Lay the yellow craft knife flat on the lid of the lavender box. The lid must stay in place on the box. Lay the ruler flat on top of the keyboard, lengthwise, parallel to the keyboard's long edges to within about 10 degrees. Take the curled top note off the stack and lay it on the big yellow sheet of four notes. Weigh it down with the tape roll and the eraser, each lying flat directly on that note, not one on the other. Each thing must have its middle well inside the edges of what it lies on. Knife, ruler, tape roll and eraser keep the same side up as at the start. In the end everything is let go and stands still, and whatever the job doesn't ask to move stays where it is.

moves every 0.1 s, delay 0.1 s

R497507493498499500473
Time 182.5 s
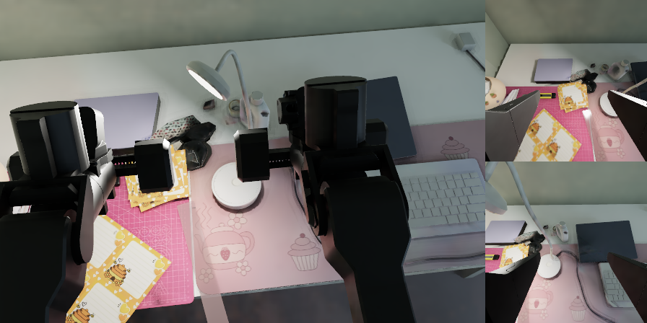C561 R517627335490567574599504510086 L453627329492567574599500511087

R494515485496498499474
R490525475493498499488
R487531470492497499509
R484538463490496498500
R481542460488496498500
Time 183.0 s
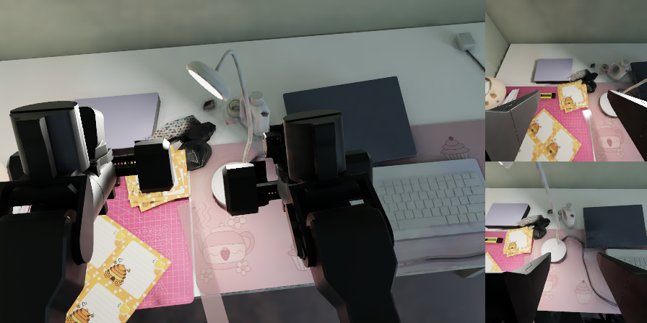C561 R512637325488574566599504514059 L453627329492567574599500511087

R480544458485496497500
R479544458484496497500
R477544459483495496500
R475545460482495495500
R473545461479495494500
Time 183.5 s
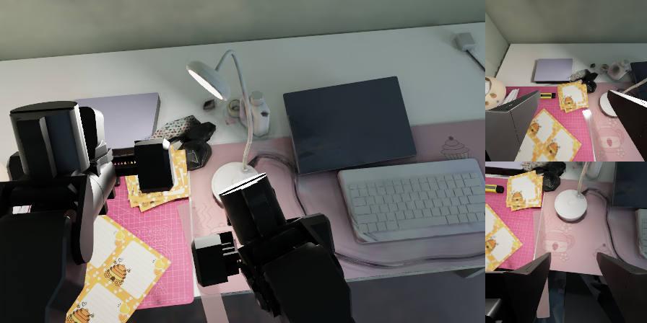C561 R501658304488589543598503520059 L453627329492567574599500511087

R473545462477495493500
R474539468478496493500
R475534473479496493500
R479525482483497495500
R483519486486498496500
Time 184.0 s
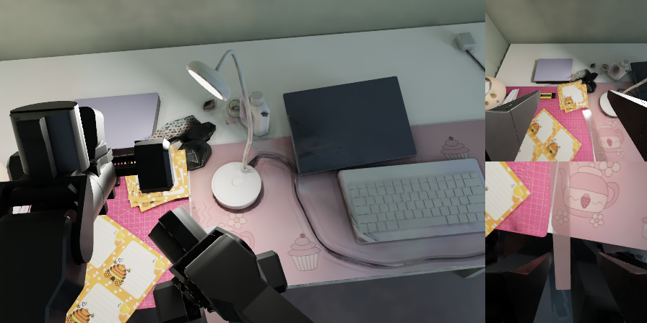C561 R488678289497600508596501526059 L453627329492567574599500511087

R491509493493499498500
R497502498
hold
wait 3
R501512500
R501523500
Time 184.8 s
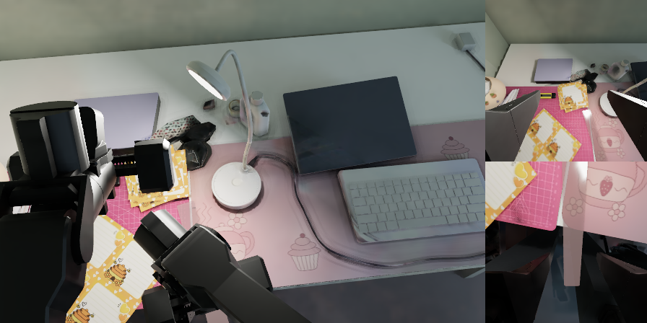C561 R484682286499600499596501528059 L453627329492567574599500511087

R501527499
R500525499
R501520500
R500514500
R500507500
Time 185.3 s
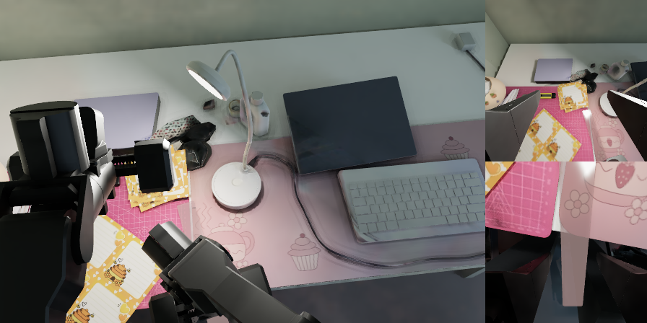C561 R485693286499600499596501527059 L453627329492567574599500511087

R500502500
R501500500
R500500500
R500500500500499499463
R500500500500499499463
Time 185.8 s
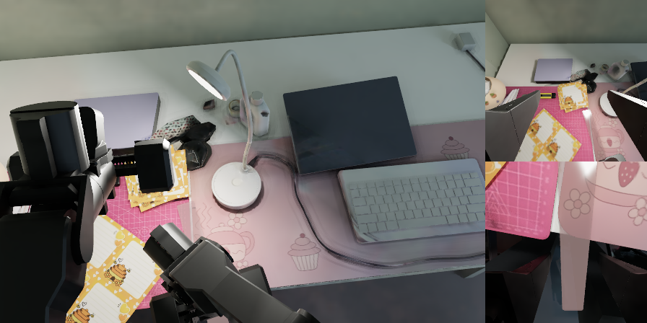C561 R485694286499600499596501528052 L453627329492567574599500511087

R500500500500500500477
R500500500500500500492
R500500500500500500492
R500500500500500500492
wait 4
R501494498
R501488497
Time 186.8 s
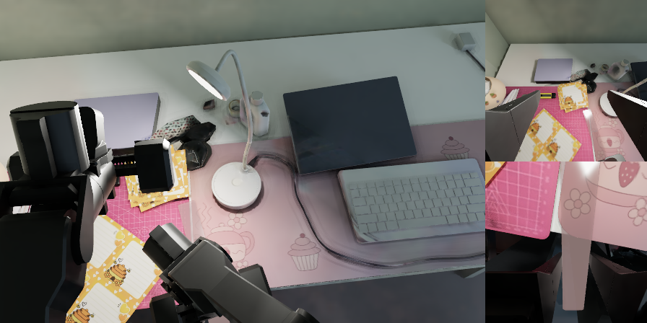C561 R485694286499600499596501528030 L453627329492567574599500511087

R501480496
R502475494
R502475494
R502479495
R501489498
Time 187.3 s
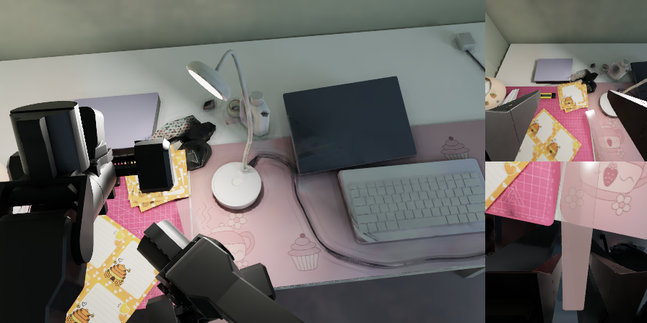C561 R486683284500600499596501528030 L453627329492567574599500511087

R500496499
hold
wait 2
R513498502500504500490
R527496505500508500490
R544496509500515499490
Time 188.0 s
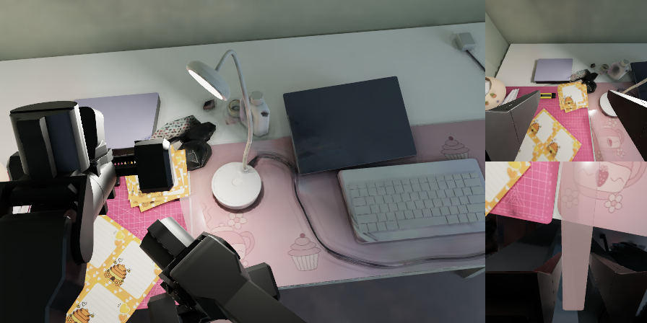C561 R489681284499600499597501525030 L453627329492567574599500511087

R552495512500518499490
R558495518500523500490
R560495521500525500490
R559495526500528500490
R557496529500530500490
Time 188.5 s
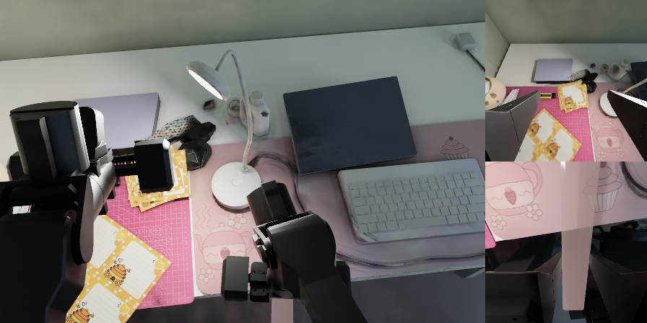C561 R516678292499600499599501488030 L453627329492567574599500511087

R555497533500532500490
R553497537501533500490
R550498540501534500490
R549499541501535500490
R544500541500534501490
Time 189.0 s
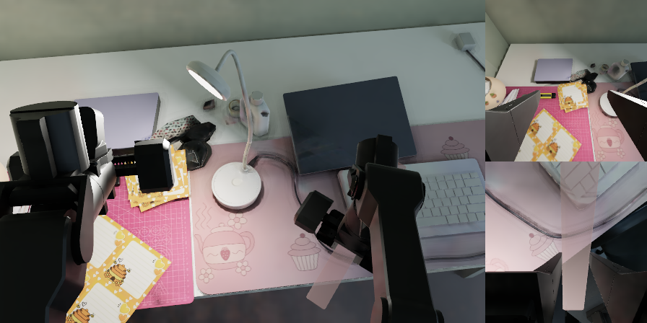C561 R543677310499600500577501436030 L453627329492567574599500511087

R541500541501534501490
R535500538501531500490
R531501535500528500490
R526502531500525500490
R523503529500523501490
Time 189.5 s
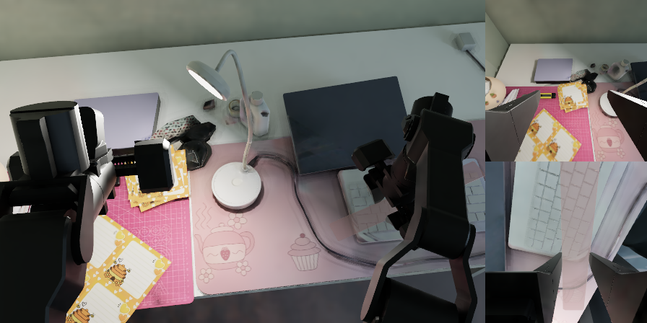C561 R563678330499600501533501406030 L453627329492567574599500511087

R518510524501518501490
R515516519501514500490
R508520511500508500490
R504519505500504500490
R501516501
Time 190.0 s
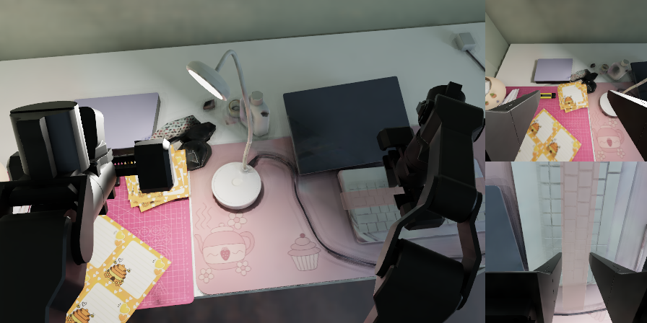C561 R571684339499600501508501400030 L453627329492567574599500511087

R500513501
R499507500
R500502499
hold
hold
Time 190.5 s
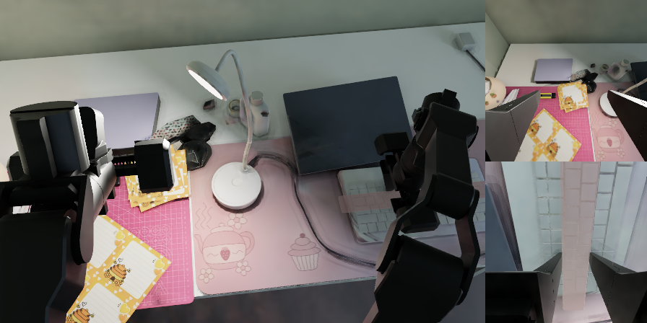C561 R571688339499600501508501400030 L453627329492567574599500511087

hold
R500500500500500500522 L495508502498494499466
R500500500500500500522 L491515505495488499466
R500500500500500500516 L484526509492480498479
L480531510491475497500
R500487500 L477538512490470495505
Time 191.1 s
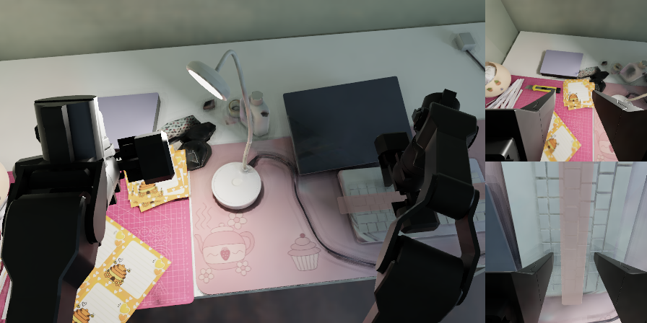C561 R571688339499600501508501400052 L449634331479573565596501529051

R500475499 L476540514490467494500
R499460500 L476542515491465493500
R499453499 L477541514492465492500
R500457499 L478540514494465491500
R500466499 L478540515496464492500
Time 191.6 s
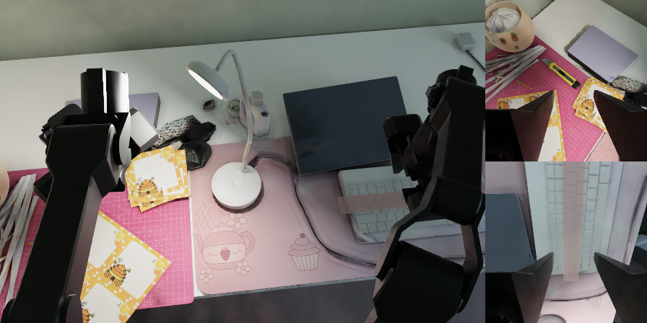C561 R571672339499600502508502400052 L437655338459585533564501577051

R500483500 L480539515497464492500
R499494500 L480539515498464493500
L483534514499467494500
L486531513500471495500
L489522510501477497500
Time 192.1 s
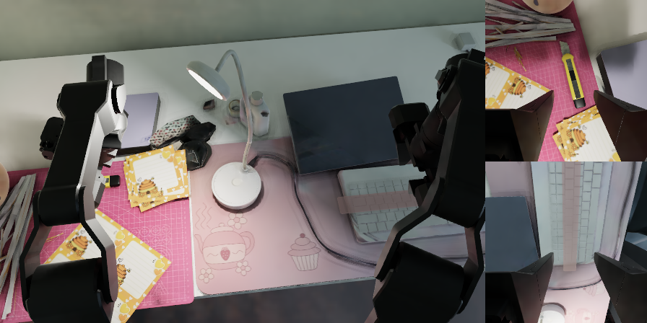C561 R571666339499600502508502400052 L428675345459591502508502600051

L493517508501483498500
L496508504500491499500
L499502502
hold
hold
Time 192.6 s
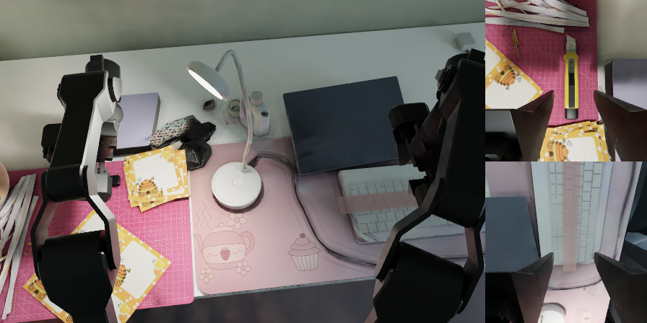C561 R571666339499600502508502400052 L426681347461592493488502599051

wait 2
L496510499
L491521498
L490525497
L491522498
L493517499
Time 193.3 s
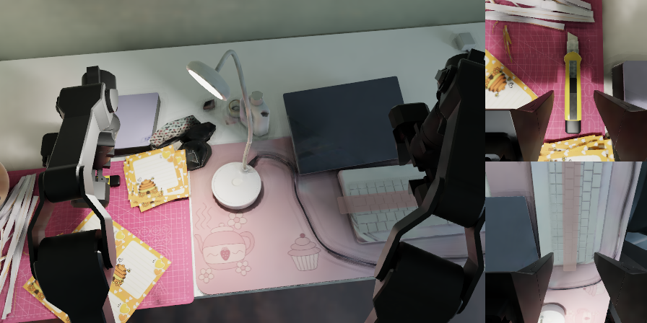C561 R571666339499600502508502400052 L423688346461592493488502599051

L494513500
L497506500
hold
hold
hold
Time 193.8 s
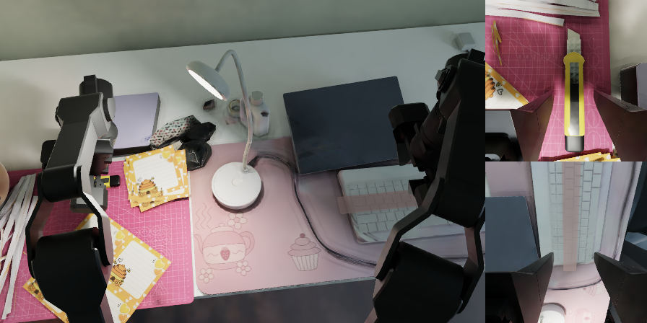C561 R571666339499600501508502400052 L421692346461592493488502599051

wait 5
L500500500500501500460
L500500500500500500460
L500500500500500500472
L499500500500500500488
L500501499500500500489
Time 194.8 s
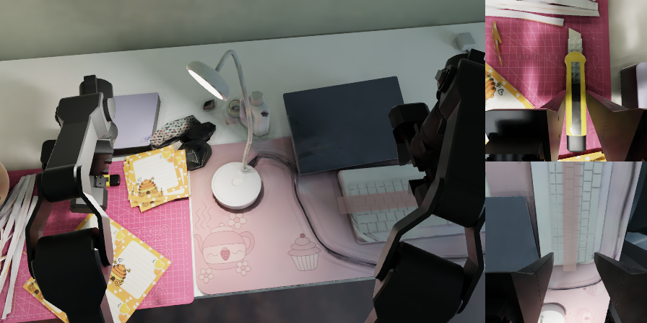C561 R571666339499600501508502400052 L421692346461592493489502599021

L500500500500500500489
hold
hold
hold
hold
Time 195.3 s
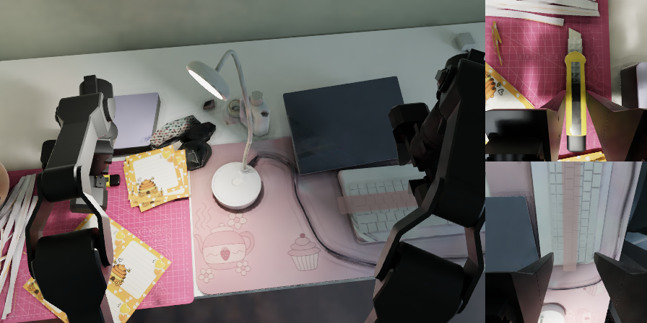C561 R571666339499600501508502400052 L421692346461592493489502599021

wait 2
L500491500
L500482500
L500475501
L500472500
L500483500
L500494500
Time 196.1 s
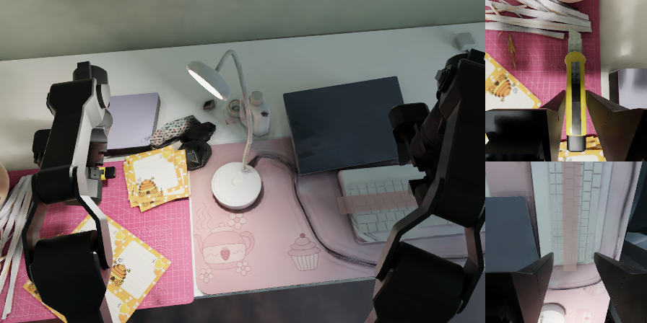C561 R571666339499600501508502400052 L421683346461592493489502599021

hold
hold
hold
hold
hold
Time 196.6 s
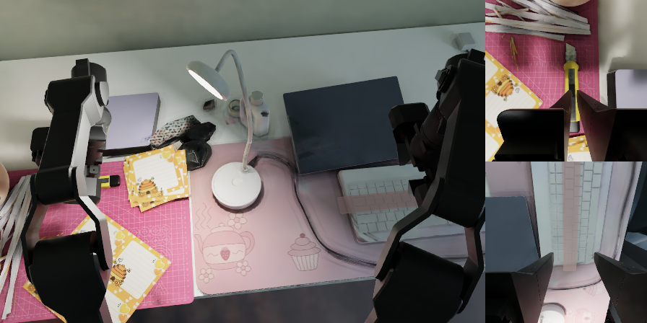C561 R571666339499600501508502400052 L421682346461592494489502599007

hold
L500500500500500500540
L500499500500500500540
L502509500500500500531
L505519500500499500509
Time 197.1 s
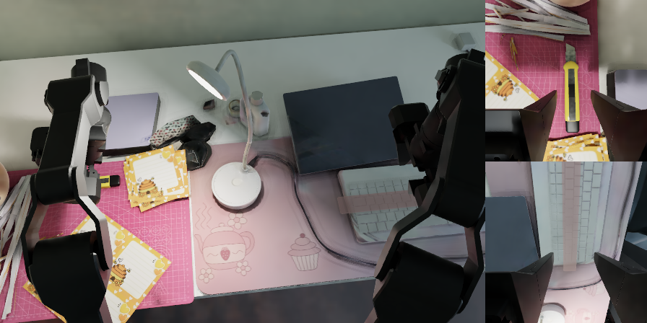C561 R571666339499600501508502400052 L421682346461592494489502599048

L502522499
L498520500
L495514500
L496511499
L498505499
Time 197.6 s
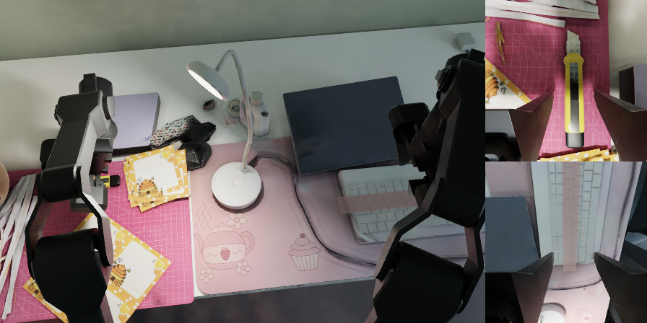C561 R571666339499600501508502400052 L421691346461592493487502599052

hold
hold
hold
L500500500500500500460
L500499501500499500460
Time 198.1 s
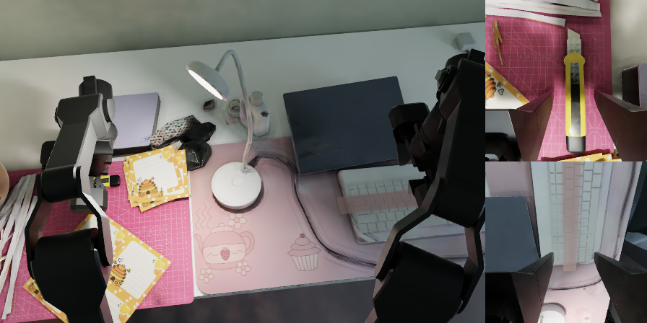C561 R571666339499600502508502400052 L421692346461592493487502599045

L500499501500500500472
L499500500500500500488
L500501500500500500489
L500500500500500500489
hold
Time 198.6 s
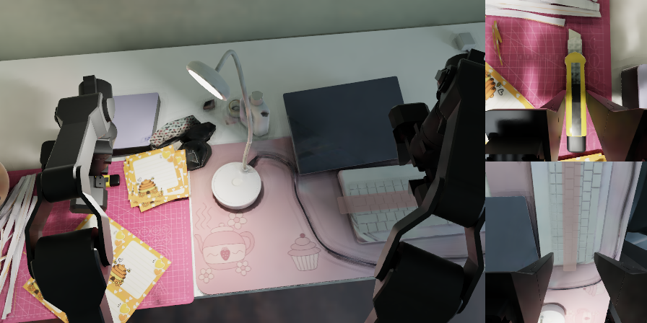C561 R571666339499600502508502400052 L421692346461592493487502599021

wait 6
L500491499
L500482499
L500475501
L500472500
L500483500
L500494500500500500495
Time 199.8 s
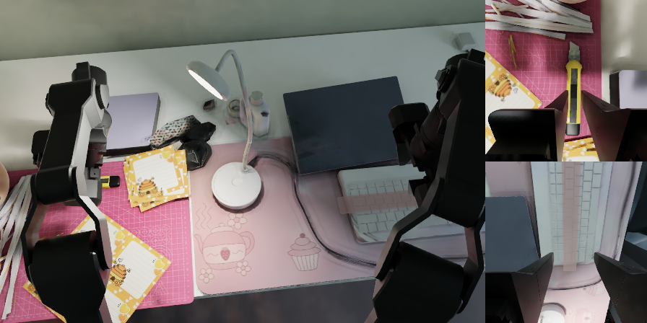C561 R571666339499600502508502400052 L421683346461592493487502599008

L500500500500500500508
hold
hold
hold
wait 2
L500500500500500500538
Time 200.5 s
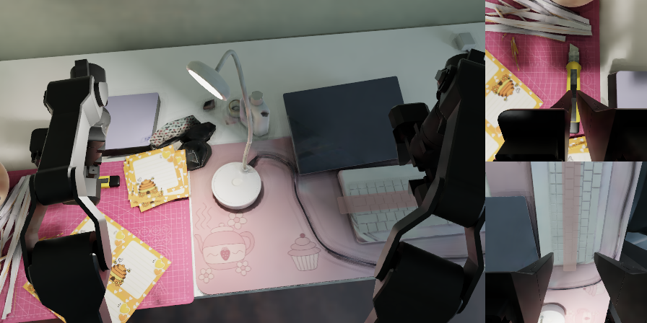C561 R571666339499600502508502400052 L421682346461592493487502599007

L500500500500500500538
L504509502500501500523
L508519503500503500500
L504523502
L499522501
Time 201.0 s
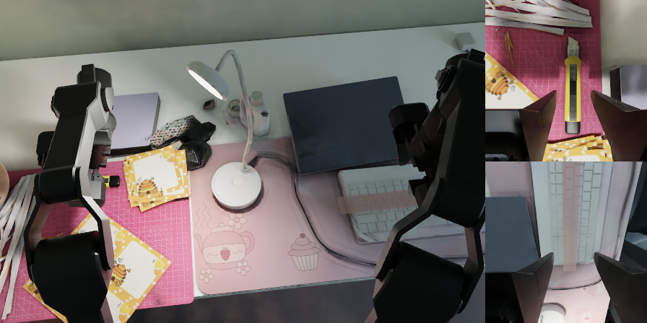C561 R571666339499600502508502400052 L422686347461592494489502599044

L496516500
L496512500
L498506500
L500503500
hold
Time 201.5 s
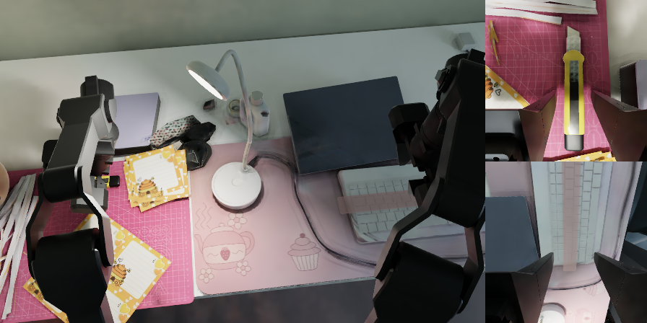C561 R571666339499600502508502400052 L421692347461592495490502599044

hold
hold
L500500500500501500465
L500500500500501500465
L500501499499500500480
L500500500500500500489
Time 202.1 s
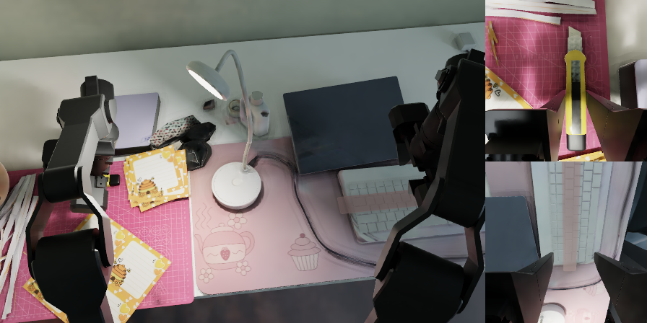C561 R571666339499600502508502400052 L421692347461592495491502600021

L500500500500500500489
L500501499500500500489
hold
hold
hold
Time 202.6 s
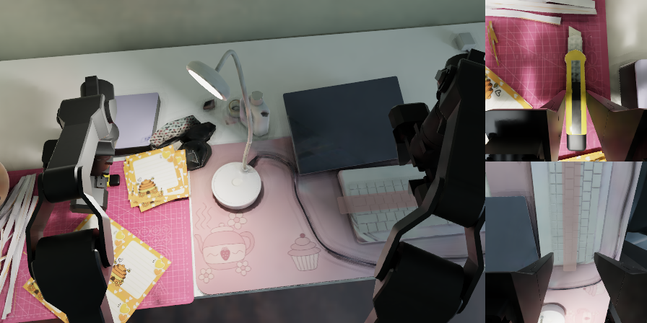C561 R571666339499600502508502400052 L421692347461592495491502600021

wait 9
L501498500
L500496500
L500496500
L500497501
L500498502
L500498502
L500497502
L500498502
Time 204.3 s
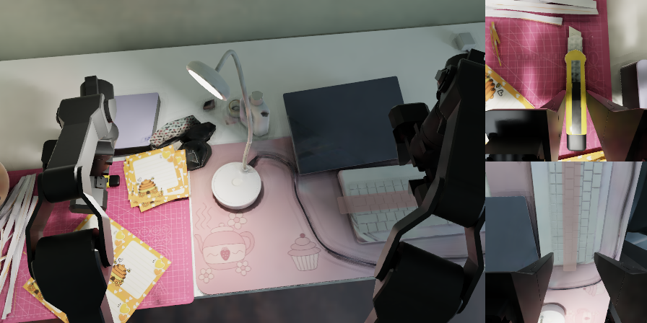C561 R571666339499600502508502400052 L421692346461592494491502600021

hold
hold
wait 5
L500497499
L501494500
L500488499
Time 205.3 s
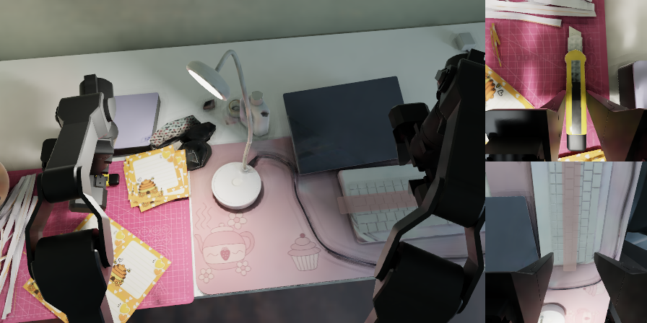C561 R571666339499600502508502400052 L421691347461592495491502600021

L500483499
L498477504500505500490
L495475507500510500490
L491479515500523500490
L487485521499532500490
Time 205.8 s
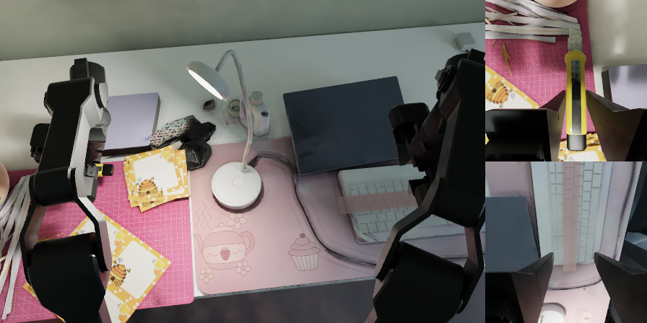C561 R571666339499600502508502400052 L420681349461592499501502600021

L495491529499537500490
L504495532499536500490
L514498534500534501490
L519499534500533501490
L521500532500529501490
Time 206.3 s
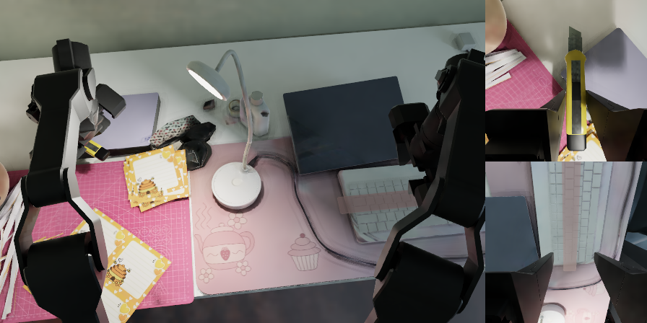C561 R571666339499600502508502400052 L421678364468592521557502582021

L523500530500526501490
L521503526500523501490
L519506524500520500490
L513513516500514500490
L509519510500508500490
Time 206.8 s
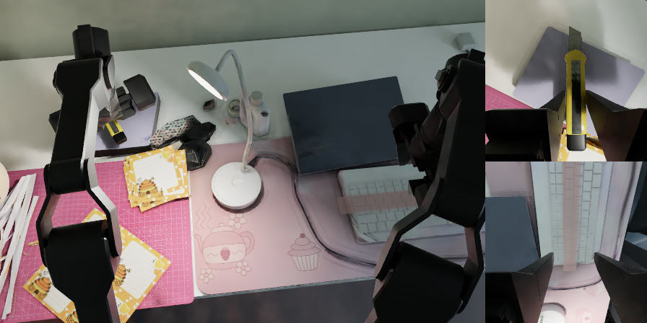C561 R571666339499600502508502400052 L432679377479592533586501552021

L503518504500503500490
L501515501
L500507500
L500503500
hold
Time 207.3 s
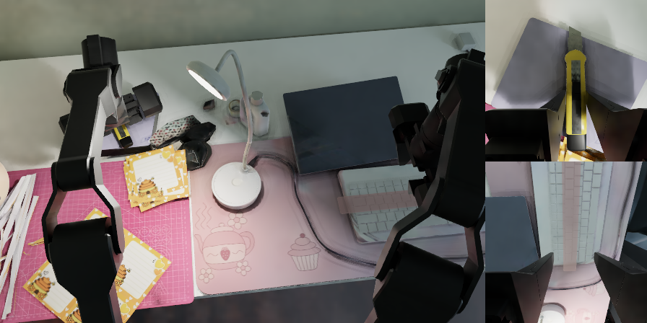C561 R571666339499600502508502400052 L433685379480592534588501548021

hold
hold
hold
L500501500500501500540
L500501500500500500540
L500501499500500500540
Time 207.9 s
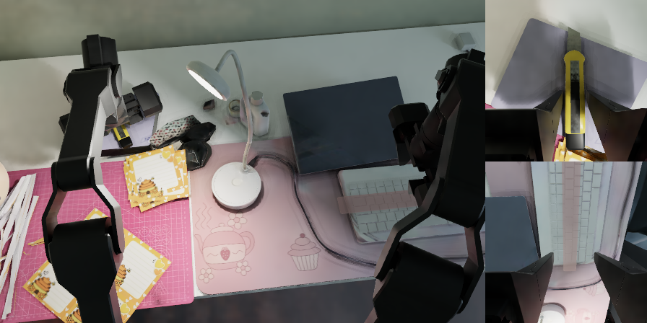C561 R571666339499600502508502400052 L433685379480592534588501548041

L500500500500500500527
L500490499500500500509
L500480499500500500505
L503470494
L505465490499501499500
